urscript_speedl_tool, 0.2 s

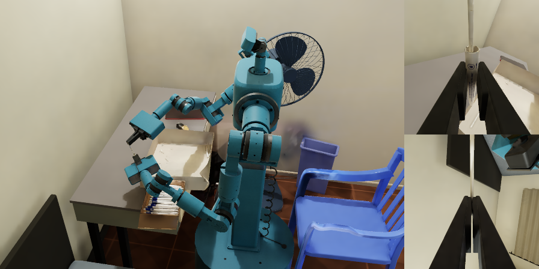R -321 1002 1410, -63 33 -70, 76 8 -64, 1. L -306 1113 1432, -37 14 92, 88 -28 39, 9. Camera 1290, 0 56 83, 100 0 0

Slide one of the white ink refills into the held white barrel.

speedl(in_tool([0.075, -0.002, 0.000, 0.00, 0.00, 0.00]), a=5) # right
rq_move(254) # right
speedl(in_tool([0.000, 0.000, 0.000, 0.00, 0.00, 0.00]), a=5) # left
rq_move(255) # left
